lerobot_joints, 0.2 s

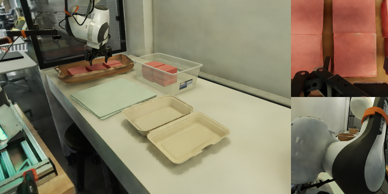R joints -24 50 49 -117 -35 162 142, 554 347 76, 7 45 -89, 98 -18 -2, 88. Camera 25 -689 409, 58 68 -45, 75 -66 -5
{"j1.pos": -23.9, "j2.pos": 50.4, "j3.pos": 49.0, "j4.pos": -116.7, "j5.pos": -35.0, "j6.pos": 161.9, "j7.pos": 141.9, "grip.pos": 100}

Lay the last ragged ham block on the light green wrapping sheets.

{"j1.pos": -21.2, "j2.pos": 51.9, "j3.pos": 46.8, "j4.pos": -114.5, "j5.pos": -35.8, "j6.pos": 163.9, "j7.pos": 142.6, "grip.pos": 100}
